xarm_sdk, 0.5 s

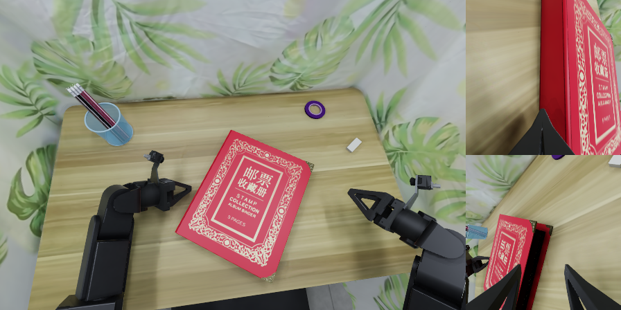R 341 -270 121, 68 44 -58, -14 -70 -70, 48. L 411 144 37, 19 -79 -59, -36 -61 70, 0. Camera 285 61 620, 35 -8 -93, -10 -99 5
right.set_servo_cartesian([341.2, -270.2, 120.6, -130.0, -24.7, -38.0])
right.set_gripper_position(410)
left.set_servo_cartesian([410.9, 144.1, 37.4, 129.8, -23.7, -5.1])
left.set_gripper_position(0)

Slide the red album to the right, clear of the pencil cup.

right.set_servo_cartesian([334.2, -272.4, 97.8, -126.1, -12.8, -39.0])
right.set_gripper_position(283)
left.set_servo_cartesian([399.1, 90.7, 31.5, 130.1, -22.6, -7.0])
